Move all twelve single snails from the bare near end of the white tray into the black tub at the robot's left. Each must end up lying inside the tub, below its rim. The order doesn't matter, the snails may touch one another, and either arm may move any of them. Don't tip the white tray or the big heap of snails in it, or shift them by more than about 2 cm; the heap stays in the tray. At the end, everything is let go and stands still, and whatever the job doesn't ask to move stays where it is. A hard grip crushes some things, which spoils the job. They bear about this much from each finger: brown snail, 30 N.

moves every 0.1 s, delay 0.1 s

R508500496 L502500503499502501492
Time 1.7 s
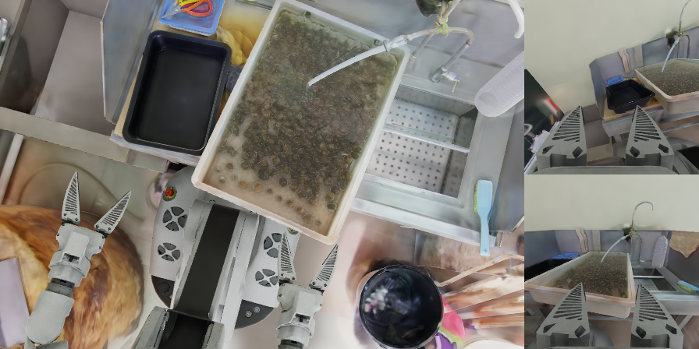C584 R527788244521538590597503476119e496744082 L401783278521535591590529468119e377751116

R516500493 L504499506499504502492
R524502488 L508497514498507504485e465531527
R528503486 L513496520498510506490e454543544
R529503485 L521492526498515508486
R529503486 L522491530497516509491
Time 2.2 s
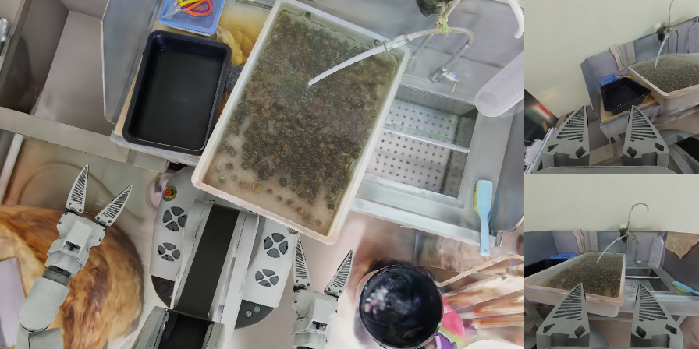C584 R539788238521537590597502476119e495742081 L408784285533544583579535450093e362764137

R529503486e489502501 L522488533498516511486
R529503485e487505503 L521488533499516512491
R531502486 L521490532499516513487e457504600
R531501487 L521491532499517514491e461488598
R530499487 L523492531498518515486
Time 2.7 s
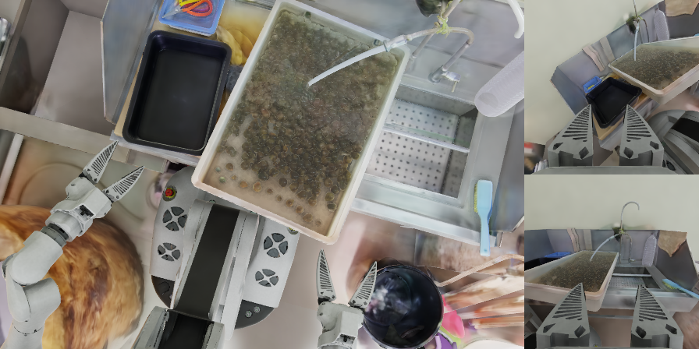C584 R552789232521538590597502476119e493742082 L418782297545556570555544429072e343771178

R530500487e496513507 L525493530498518516491
R526500489e494517509 L523492529499517516487
R524500491 L522492528499516516491e484442576
R514500495 L520492524500514515486e490438567
R505501498 L512489525501511515491
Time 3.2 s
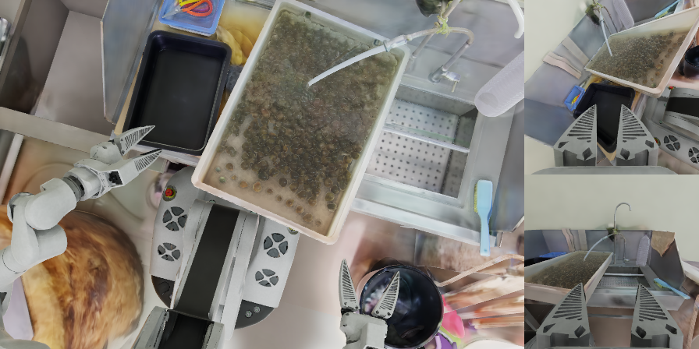C584 R564789227521538590597502476119e492746084 L434784307546574549514549414045e335749220

Re493510506 L514491520500510514486
Re491512507 L515488519501509512491
R502498500 L516487517501508511484e514454541
R501498501 L516488515501508511489e517454539
L514484516501507511495
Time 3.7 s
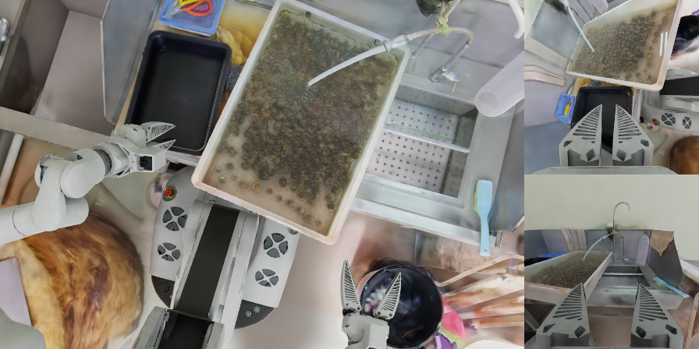C584 R564789227521538590597503476119e491749085 L442787310535585538488544411021e342728243

L517486512500507510500
Re493509506 L520488509500507509500
Re492509506 L520490506499507510500
L522491502497506510500e536451527
L524489502497506510500
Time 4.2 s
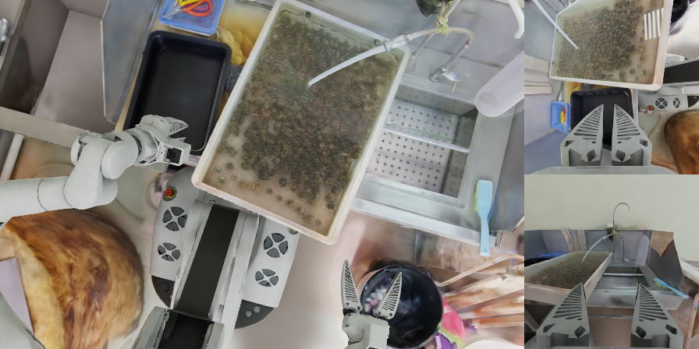C584 R564788227521538590597503476119e490750086 L450789309521594528469533411021e359709257

L526491499495505511500
L529498490492506512500
L533499485490505512500
Re495506504 L535503478487504512500
Re495506504 L533503476487502509500
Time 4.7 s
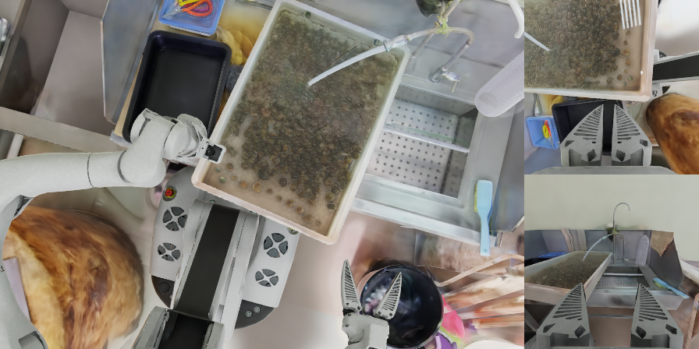C584 R564789227521538590597502476119e489751087 L461793301503600508459509409021e382693263

L529503476488501506500
L520504481491500503500
L514502487494500501500
L506501493497500501500
L503499498
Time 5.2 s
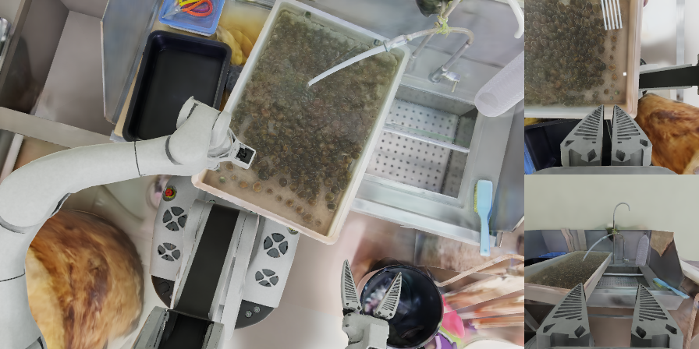C584 R564789227521538590597503476119e489752087 L470795292497600494459493409021e402686262

L501499499
hold
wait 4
L497507498
L494514497
L491525497
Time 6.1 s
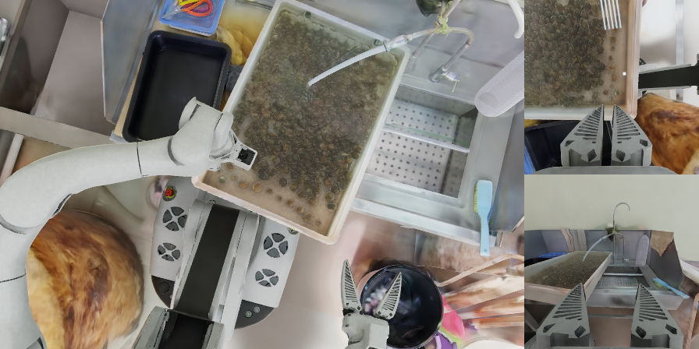C584 R564789227521538590597503476119e488752087 L469798291497600494458493409021e402687262

L490532497500498500500e497507502
L491539496e500509502
L494538498
L496538496
L496538495
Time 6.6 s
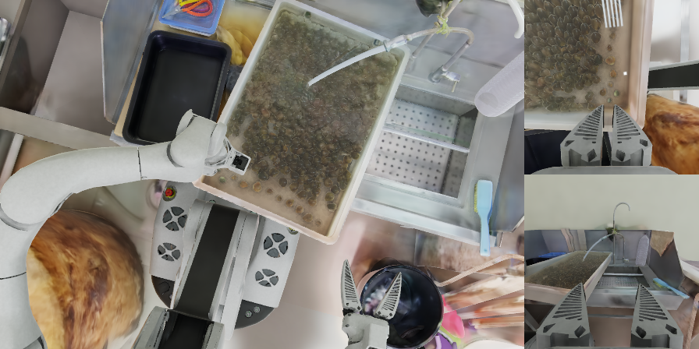C584 R564789227521538590597503476119e488752087 L465815290497600494460493409021e402692263

L498531497
L499524499
L500513500e505503500
L500506501e504498499
L502499502
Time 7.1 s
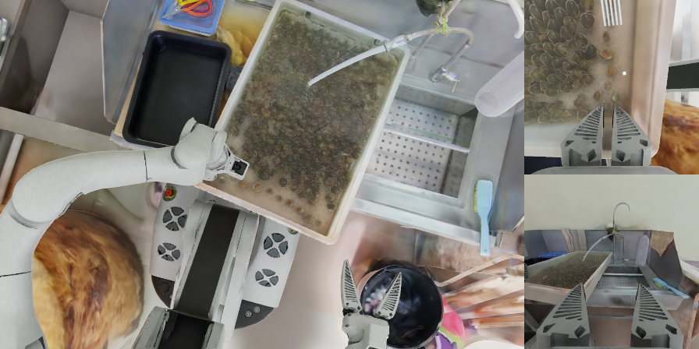C584 R564789227521538590597503476119e488752087 L465824289497600493460493409021e403698264

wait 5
L500501500
L500502500
L499503500
L499504499
L499505499
L499504499
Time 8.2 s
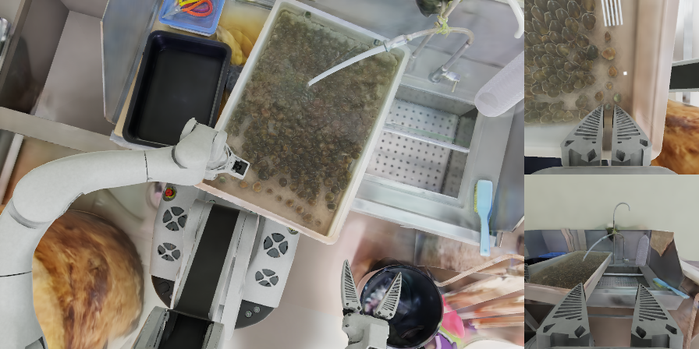C584 R564789227521538590597503476119e488752087 L465825289497600494460493409021e403698264

L499504499e504497499
L500504499e504497499
L500500500
L500500500
L499499500
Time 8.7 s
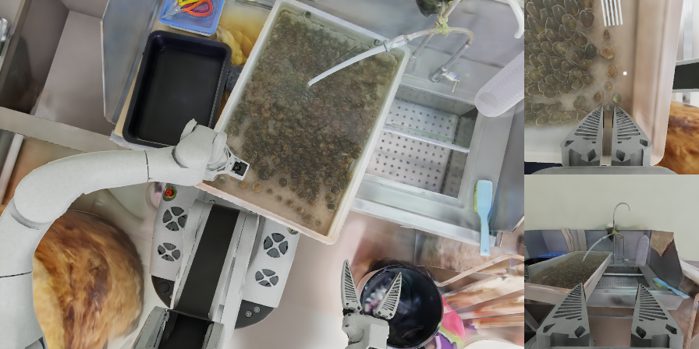C584 R564789227521538590597503476119e488752087 L465826289497600494460493409021e404697264

hold
hold
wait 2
L499500499499500500488
L499500499499500500488
L500500500500500500494
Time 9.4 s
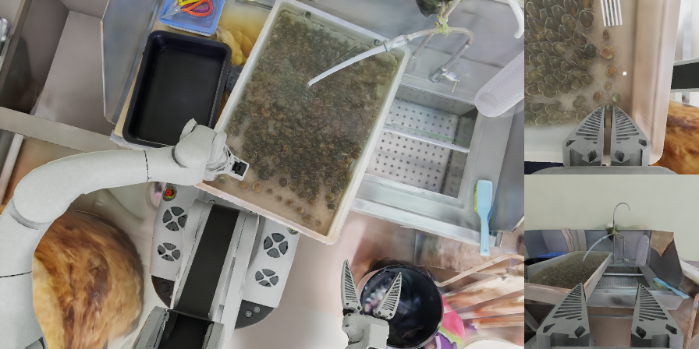C584 R564789227521538590597503476119e488752087 L465826289497600493460493409011e404697264

hold
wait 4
L500488501
L501475502
L501455503
L503441505
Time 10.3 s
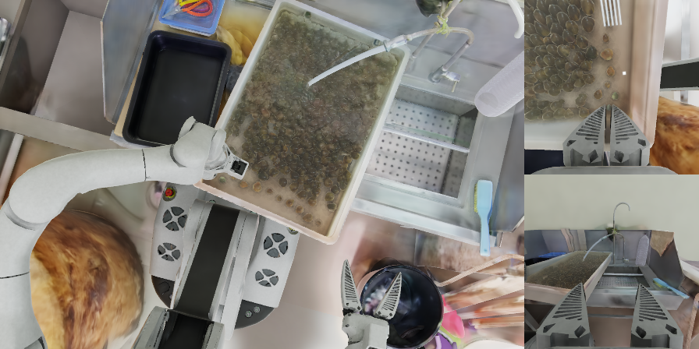C584 R564789227521538590597503476119e488752087 L464814289496600493460492409011e402690262

L494441517
L485448526
L479470533504512500500e489473493
L478490534507523500500e487480494
L476501536508527500500
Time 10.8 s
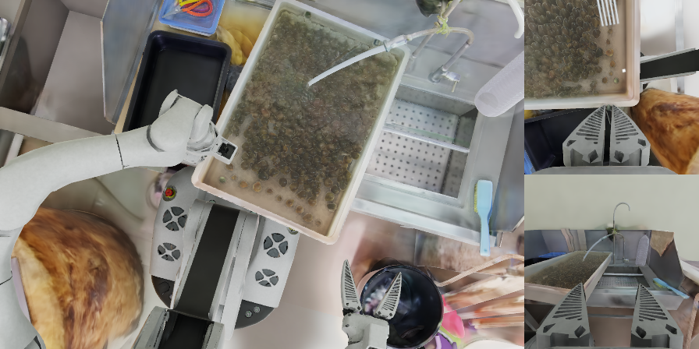C584 R564789227521538590597503476119e488752087 L457799300495600497446495416011e396679260

L471507538508527500500
L467514538507527500500
L466517539507527500500
L469518536507527500500
L471519532506527500500e484507501
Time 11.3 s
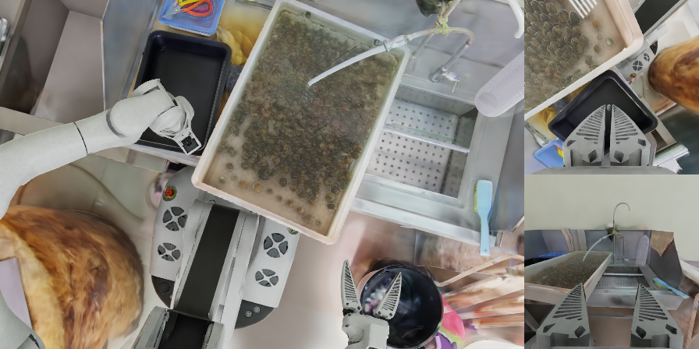C584 R564789227521538590597503476119e488752087 L441806321497599515413505451011e387680261

L471525534505524500500e491514504
L471527539505521500500
L476535533505521501500
L482540526505523501500
L490538516502514501500
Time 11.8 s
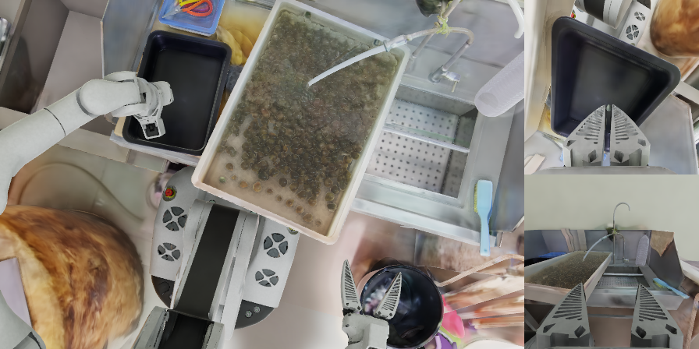C584 R564789227521538590597503476119e488752087 L429821341506596526401508493011e385689263

L494535509499504501500
L498521504
L499509499
L500502498
hold
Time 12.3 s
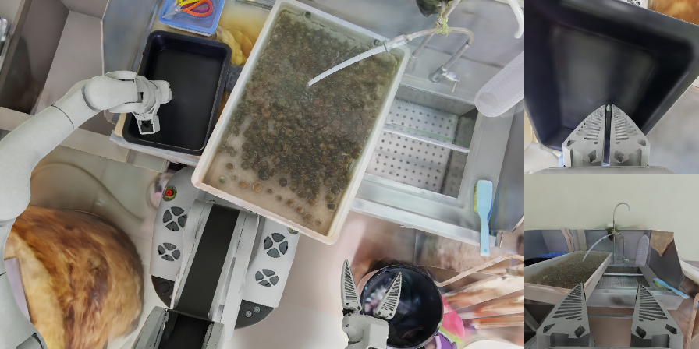C584 R564789227521538590597503476119e488752087 L428828343506597525400508494011e389695265

hold
hold
hold
hold
L500500499500500500515
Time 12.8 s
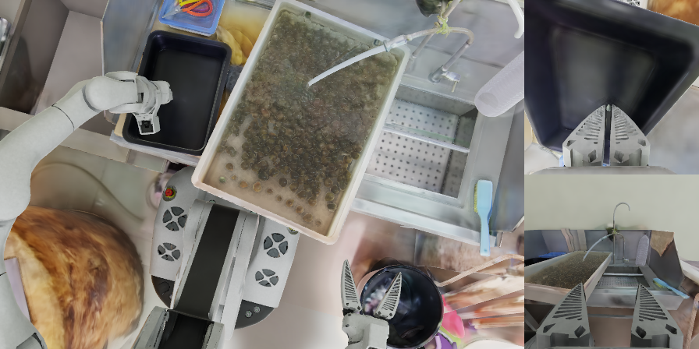C584 R564789227521538590597503476119e488752087 L428828343506597525400507495011e388695265

L500499499500500500515
L501487496500500500510
L502476492
L507459481498501500500
L510447472495503501500
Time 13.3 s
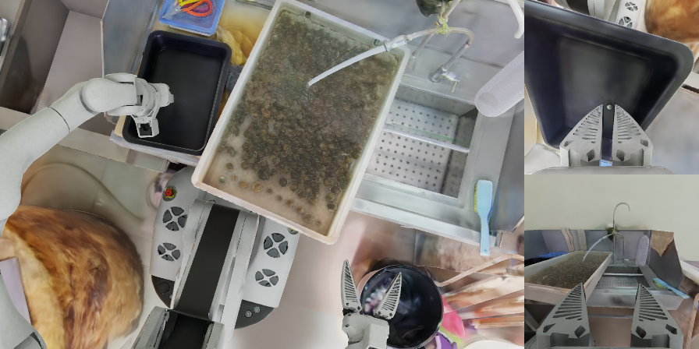C584 R564789227521538590597503476119e488752087 L428821337505597523400506496024e385689263

L520449464495504501500
L529456458496504501500e489473490
L536468453495504502500e497482493
L538479451494504502500
L541487449494505502500
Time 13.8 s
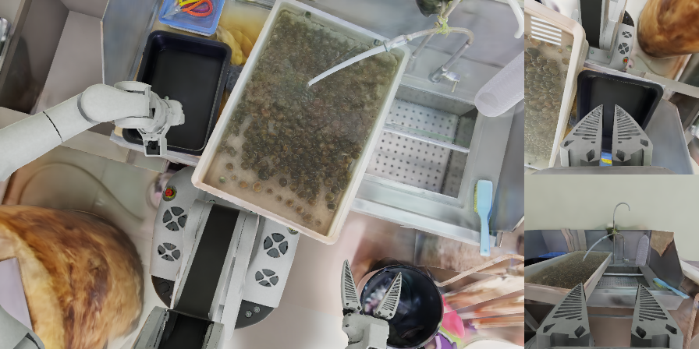C584 R564789227521538590597503476119e488752087 L443802315503599513400503503024e384678260

L544490450494505502500
L545494449494505503500
L544498449493505503500
L539513453493505503500
L533526459494504503500e539509499
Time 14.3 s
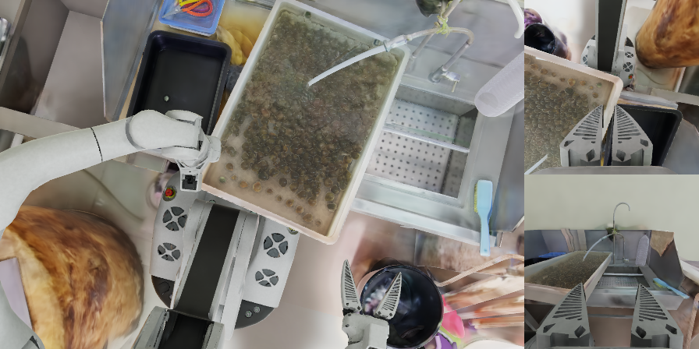C584 R564789227521538590597503476119e488752087 L464801290500600502401500512024e396676259

L518533474496503502500e531513500
L506533490497502501500
L499521497
L498509497
L498502499
